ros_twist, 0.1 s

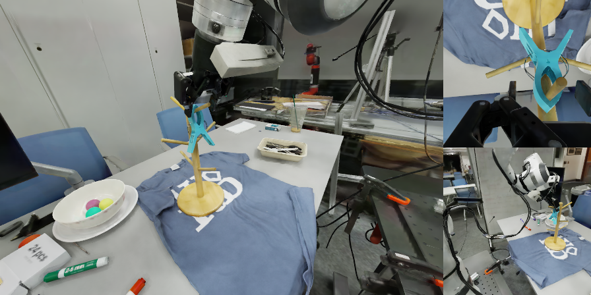R 639 96 321, 46 -17 -87, 32 95 -2, 68. Camera 393 412 414, 46 -77 -45, -87 -49 -5

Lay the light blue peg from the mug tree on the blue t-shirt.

twist: {linear: {x: 0.004, y: -0.001, z: -0.005}, angular: {x: -0.03, y: 0.03, z: -0.01}}
gripper: {position: 0.028}
